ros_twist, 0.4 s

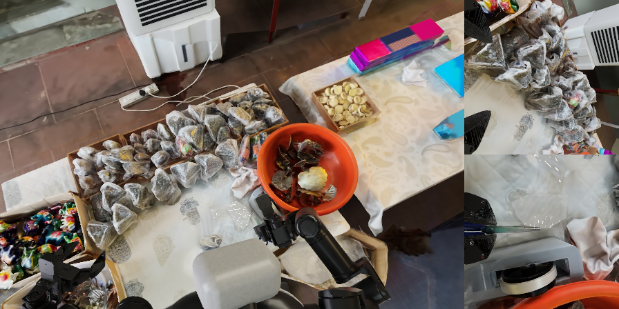R 340 -125 77, 31 14 -94, 38 -93 -2, 12. L 267 448 247, 75 -29 -60, -36 -93 0, 92. Camera 40 10 1389, 42 -3 -91, -5 -100 1

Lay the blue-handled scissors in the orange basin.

right_twist: {linear: {x: 0.124, y: -0.116, z: 0.167}, angular: {x: 0.01, y: 0.01, z: 0.45}}
right_gripper: {position: 0.000}
left_twist: {linear: {x: 0.000, y: 0.000, z: 0.000}, angular: {x: 0.00, y: 0.00, z: 0.00}}
left_gripper: {position: 0.092}
